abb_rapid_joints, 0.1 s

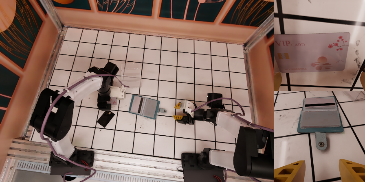R joints -4 86 26 -17 -59 -75, 224 -184 46, 20 84 -50, 97 -24 -1, 40. L joints -25 110 71 -53 0 63, 298 165 22, -3 2 -100, -100 -2 3, 95. Camera 17 12 868, 36 0 -93, 2 -100 1
T_ROB_R: MoveAbsJ [-4.4,85.5,25.5,-17.1,-59.3,-75.2], vmax, fine, tool0;
T_ROB_R: g_MoveTo 40.1;
T_ROB_L: MoveAbsJ [-25.1,109.9,70.9,-53.1,0.1,63.2], vmax, fine, tool0;
T_ROB_L: g_MoveTo 95.1;

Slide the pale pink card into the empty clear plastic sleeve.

T_ROB_R: g_MoveTo 39.6;
T_ROB_L: MoveAbsJ [-24.7,110.3,70.6,-50.3,0.3,63.2], vmax, fine, tool0;
T_ROB_L: g_MoveTo 94.5;
